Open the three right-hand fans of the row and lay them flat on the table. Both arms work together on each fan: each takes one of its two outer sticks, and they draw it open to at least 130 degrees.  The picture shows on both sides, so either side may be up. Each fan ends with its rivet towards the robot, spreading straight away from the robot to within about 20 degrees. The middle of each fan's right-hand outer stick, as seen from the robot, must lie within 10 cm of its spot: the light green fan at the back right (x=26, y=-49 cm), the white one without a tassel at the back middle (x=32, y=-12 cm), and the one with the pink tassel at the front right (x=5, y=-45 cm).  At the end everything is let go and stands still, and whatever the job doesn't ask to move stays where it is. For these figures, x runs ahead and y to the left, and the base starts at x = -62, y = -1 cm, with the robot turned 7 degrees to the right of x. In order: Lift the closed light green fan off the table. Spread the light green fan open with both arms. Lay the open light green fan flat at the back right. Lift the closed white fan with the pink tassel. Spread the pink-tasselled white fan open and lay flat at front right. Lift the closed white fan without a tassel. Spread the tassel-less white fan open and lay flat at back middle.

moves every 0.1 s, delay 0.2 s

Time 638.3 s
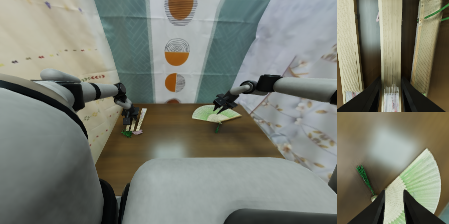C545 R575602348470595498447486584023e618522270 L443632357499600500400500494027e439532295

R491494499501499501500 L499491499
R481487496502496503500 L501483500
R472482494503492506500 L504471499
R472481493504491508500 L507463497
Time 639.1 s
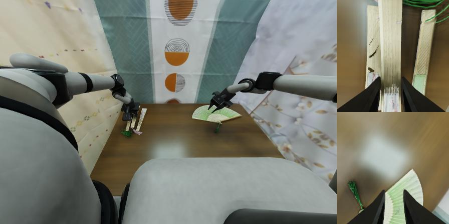C545 R562594344459591497439474575023e618521269 L448618356503600500400503494027e438523291

R472481494504490509500 L526477486496500492490
R472481495504490509500 L526475487496500491490
R471481494504489510500 L525476486495499491490
R471481494504489510500 L525476486495499491490
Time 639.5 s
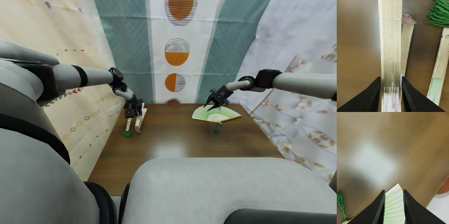C545 R552587342449586496434464565023e617521270 L460609350517598494402517492027e437518289

R471482493504490510500 L527476486495500490490
R471482492504490509500 L527476487496500490490
R471481492504489509500 L526477487496499491490
R471481493504489510500 L526476486495499491490
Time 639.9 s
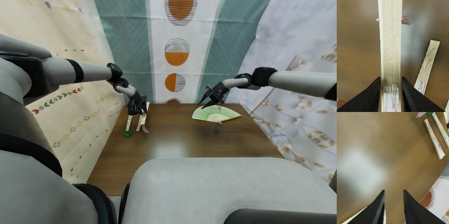C545 R543582340440580493431453555023e617522272 L470602346530595488405529489027e437515287

R471481493504489510500 L526475486495500491490
R473482492503490510500 L527476486496500491490
R472481493504490510500 L527477486495500490490
R473482493504490509500 L526476487495499490490
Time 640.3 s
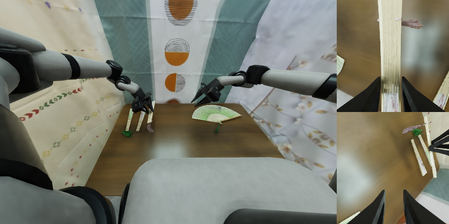C545 R531574337431572487431441542023e615525276 L483592340545588482411543485027e438511285

R471482492504490508500 L526477486496500491490
R473482493503491508500 L526478486496500492490
R476483494502493507500 L521481490497500493490
R480486495502495506500 L515485492498500494490
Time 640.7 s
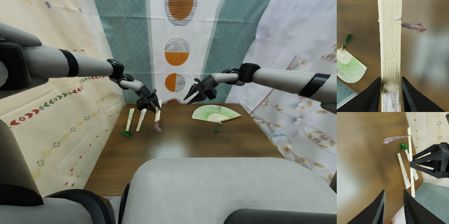C545 R522569334427565482433433532023e614527280 L493585335556580478417553481027e438509284

R488491496502497503500 L510490494498500496490
R493497501 L508491496498499497490
R496501504 L508491497
R496502505 L509491496500500498490
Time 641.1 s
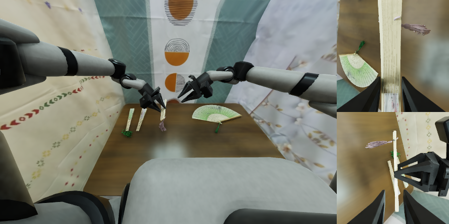C545 R516565332424561478435429527023e612529283 L498580332562574475422558478027e438507283

R498504506 L508492496
R498503505 L506494497499500498490
R499502504 L503494499
R500502504 L503496499
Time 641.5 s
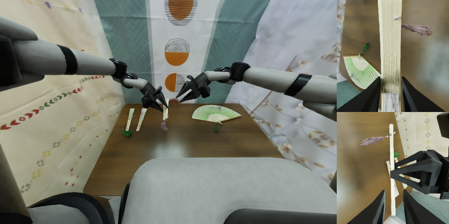C545 R514566334423560478436428526023e611531284 L502578331564573475423560478027e439506282

R499502505 L504496498
R499503505 L504495498
R498503505 L505494498
R499503504 L503495499
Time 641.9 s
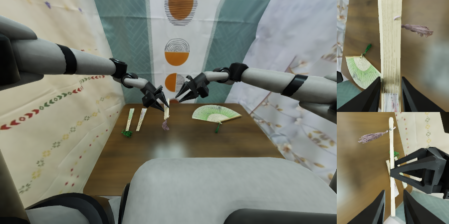C545 R514566335423561478436428526023e610532285 L503577330565572474424560477027e439506282

R500501502 L502497498
hold
hold
hold
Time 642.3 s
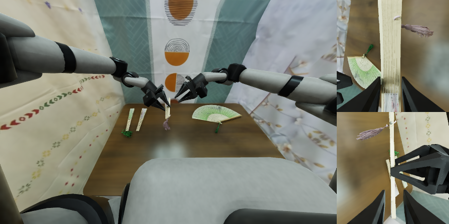C545 R513567336423561478436428527023e610532286 L503576330565572474424561477027e439505282

hold
hold
hold
hold
hold
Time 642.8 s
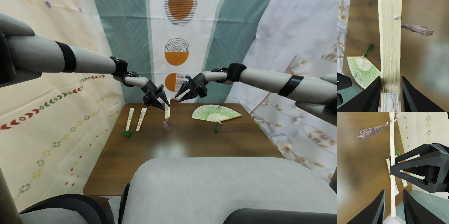C545 R513567336424561479435428526023e609533287 L503576330564572474423560478027e439505282

R493509510
R488517517500499501500
R488515513
R488512508
R490509511
R491508511
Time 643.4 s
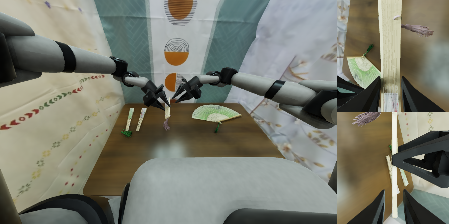C545 R510573341424560478436428526023e605539291 L503576330564572474423560478027e439505282

R492509507
R494506505
R495503505
R496503504
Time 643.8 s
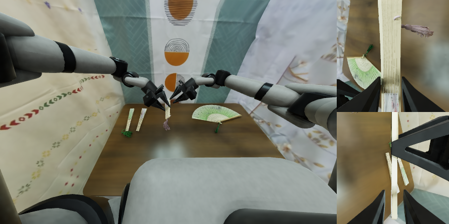C545 R507577345423560478436428525023e602543295 L503576330564572474423560478027e439505282

R497503504
R497503503
R497502503
R498501502
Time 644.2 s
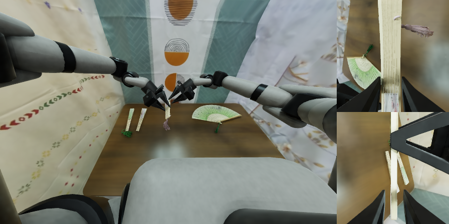C545 R506579347423560478436428525023e600544296 L503576330564572474423560478027e439505282

R498501502
R498502503
R499501501
hold
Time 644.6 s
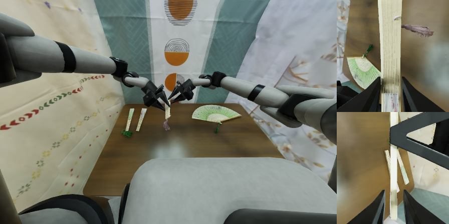C545 R505579348423560478436428525023e599545297 L503576330564572474423560478027e439505282

R500499500500500500476
R500499500500500500476
R500498499500500500489
R499498500500500500491
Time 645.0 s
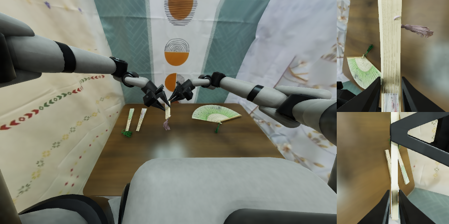C545 R505580348424561478436428525010e599546297 L503576330564572475423560478027e439505282

R499498500499500500491
R500498500499500500491
hold
hold
hold
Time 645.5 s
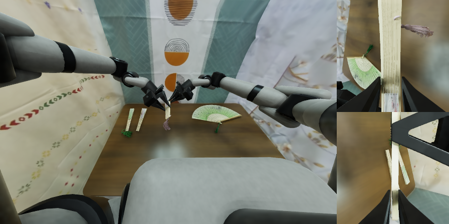C545 R505580348424561478435428525009e599546297 L504576330564572474423560477027e439505282

hold
L500500501500500500517
L500500501500500500517
L499500500500500500516
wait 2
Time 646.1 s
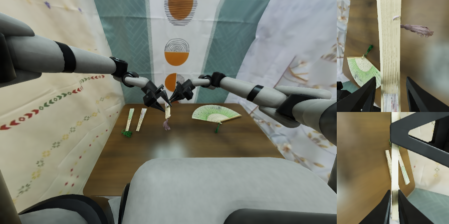C545 R505580348424560477436428526009e598546297 L504576330564572474423560477042e439505282

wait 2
L495492503500500498500
R501498500 L490486505500499497500
R503498500497502505491 L489485511496496491500
R505499499493504509491 L489488514493494486500
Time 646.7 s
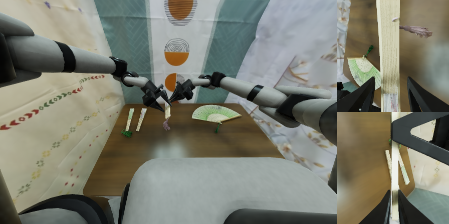C545 R505580348424560477436428526009e599546297 L502574330566571474425562478042e439506282

R507502497490505511491 L490496514491492484500
R508505497490506511491 L494501511490492483500
R506502497491505512491 L498503510490491482500
R505502496490505512491 L501505509490490483500
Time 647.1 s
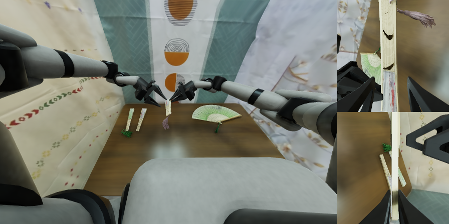C545 R506579347415548476447424537009e600549295 L498571335580554475440572464042e437511284

R504501496490505512491 L501508506490489484500
R505501496491506511491 L499507507491488484500e486525498
R504502494491505511491 L498507506491487485483e483525494
R502501493490505511491 L498510504490486486483
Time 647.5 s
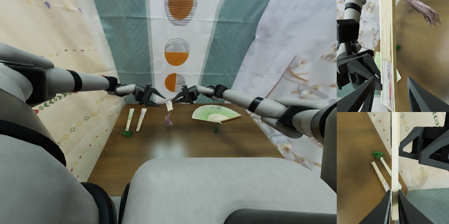C545 R508580347408533477460422548009e602553292 L498573338591535480460577451042e435519286

R501500492490505511491 L498510503491486486489
R501501491490505511491 L498508503492485487500
R500501491490504511491 L498508500493485489500
R500502492491504510491 L497508499493486491500
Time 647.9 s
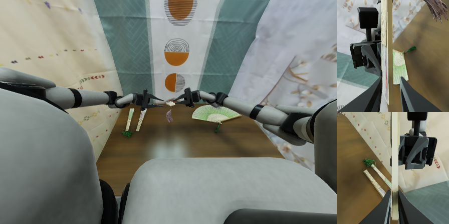C545 R508579345403516481476424560009e604557289 L498576340599515495485576436023e429527284

R499501493494503507491 L497506500495490493500
R500499495496501504491 L500503501498494496500
R501498497498500502491 L503502500499497498500
R501498498 L505499501500497498500
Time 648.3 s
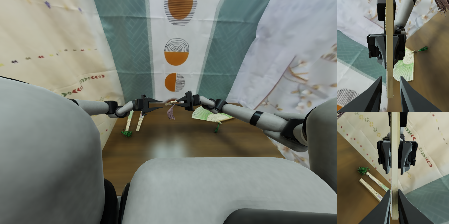C545 R508579343401503486488428568009e605560287 L497579340599503511505571430023e426530280

R501499497499500501491 L504499502500497497500
R501499497 L504500501499497498500e495507496
R500499497 L502500500e495505496
R500500497 L500501498
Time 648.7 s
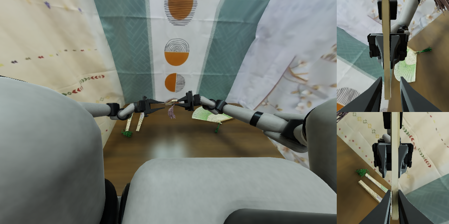C545 R509579343401502486489428569009e606560286 L499579341599501514510571431023e425531280

R500500497 L499501500
R500500498
hold
hold
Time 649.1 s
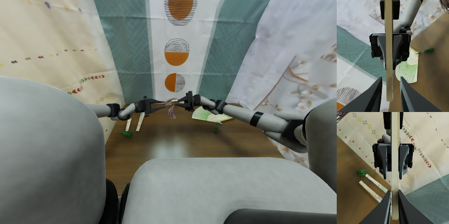C545 R509579343401502486489429569009e606560286 L500579341599500514510571431023e424532279

hold
hold
hold
hold
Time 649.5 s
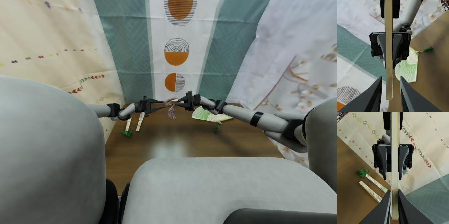C545 R509579343401501486489429569009e606560286 L500579341599501515510571430023e424533279

L502500501
L504499502500501499500
L506499502
L506498501
L505497502
L506497503
L506497502
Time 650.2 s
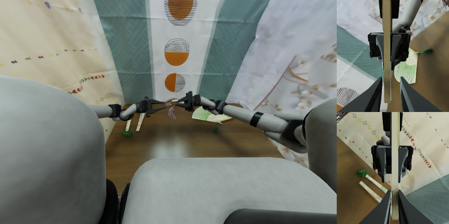C545 R509579343401501486489429569009e606560286 L501580341599500514510570429023e425533280

L504496502e498504499
L502496502e497504498
L502497500
hold
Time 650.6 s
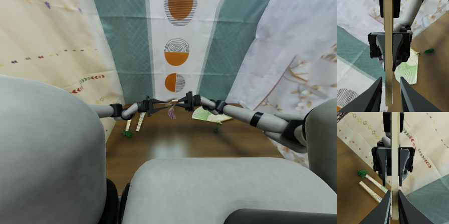C545 R509579343401501486489429569009e606560286 L503579342599500514510571430023e425534280

L501498500501500499477
L501498500501500499477
L501498500501500499489
L501499499500500499492
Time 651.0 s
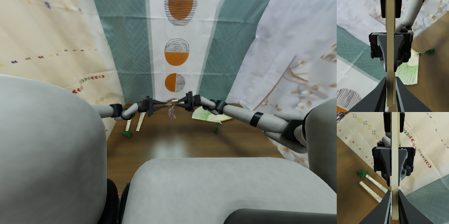C545 R509579342401501485489429570009e606560286 L503579342599500514510571430010e424535279

L501498499500500500492
L501498500500500500492
L501498500
hold
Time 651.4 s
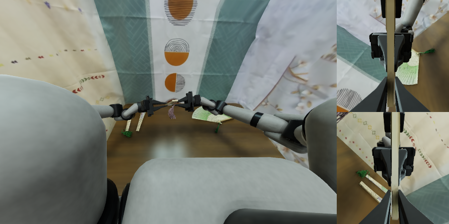C545 R509579342401501485489429570009e606560286 L503579342599500515510571430010e424535279

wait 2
R502504496495500500491 L500495505505500500492
R503508493491501499491 L501491509509500501492
R505512487485501498491 L501488513513500502492
R506516484482500497491 L502486515515500502492
R507516483480500497491 L503485516516500502492
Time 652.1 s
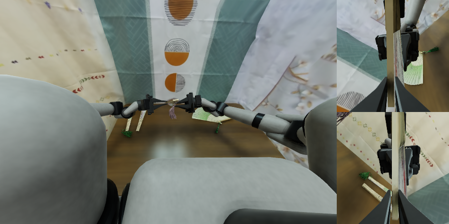C545 R510581340401500486489437576009e608559284 L503576344599499514509578438010e424535280

R508515483481500496491 L503485514515500502492e497509501
R507513481481500496491 L503484513515500502492e495510499
R507511479481500497491 L503486510514500502492
R507510478481500496491 L502485509515500502492
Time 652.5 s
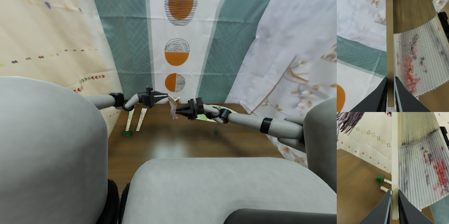C545 R512586333401499487488460591009e612555280 L504568351599499514507591458010e424536281

R508507479481500497491 L503483509516500503492
R509504480482500497491 L504481508516499503492e496511498
R509504480482500497491 L504482507515499502492e495515497
R508502478481499496491 L503485505514500502492
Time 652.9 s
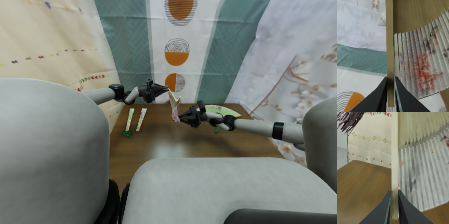C545 R515590324401499487488486598009e616550275 L505561354599499514503598481010e423538282

R508503477481499496491 L502487504514500502492
R509498479482500497491 L504482503516500502492
R509496480482500497491 L504481503516500502492e498515499
R508494480481500497491 L504482502515500502492e498519499
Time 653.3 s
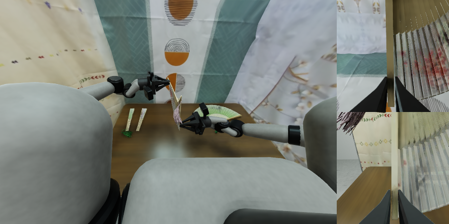C545 R518590316401500487487512598009e619543270 L506553356599499513501600502010e422542281

R508495481483500497491 L504487500513500502492
R506498486489500497491 L503494499508500502492
R505496491491500498491 L503492499507500501492
R505494491490499498491 L502492500508500501492e501519500
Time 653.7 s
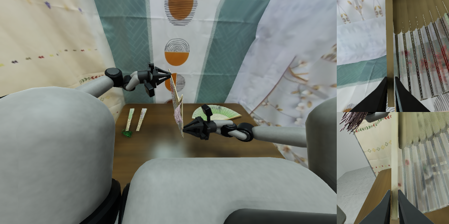C545 R520589309401500487488533594009e621537265 L507547356599499513498598520010e422546281

R504494491490500499491 L502492499508500501492e502524500
R504496492493500499491 L502497499505500501492
R503499493494500499491 L502501499
R503495492493500499491 L502495498506500502492e504517501
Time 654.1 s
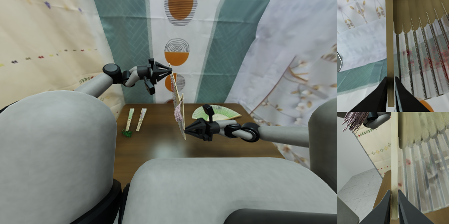C545 R521587306401500488489545589009e621532262 L508543356599498513498595531010e422552281

R504493490490499498491 L503490497509500502492e506522501
R504496493493499498491 L503496498505500501492
R503500497 L502502500
R501501498 L500503500
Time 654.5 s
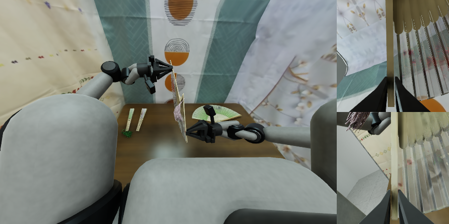C545 R522585303401500487489553584009e621529260 L509539355599498513496592539010e423556282

hold
L501502500
hold
hold
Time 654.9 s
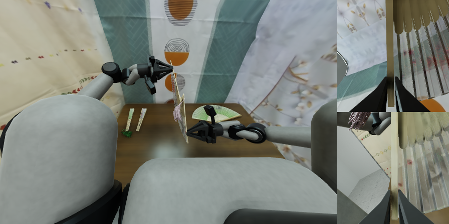C545 R522585303401501487490554584009e621529260 L509540355599498513496592539010e424557282

hold
hold
L500500500500500500516
L499500500500500500516
L499500500500500500514
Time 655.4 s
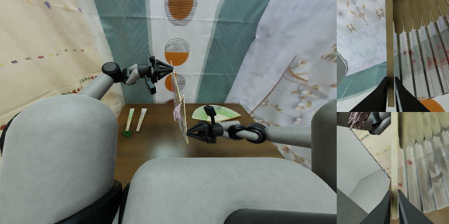C545 R522585302401501487489554583009e621528260 L509540355599499513496592539010e424557282

hold
hold
hold
hold
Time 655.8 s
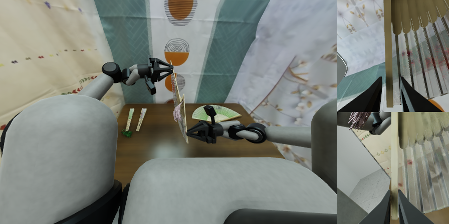C545 R522585302401501487489554583009e621528259 L509541355599499513496592539023e423557281

L495499500
L490499499
L478489498500499504527
L469480496500499508527e489479493
L458467495501499512517e487464492
L454464495501499514500
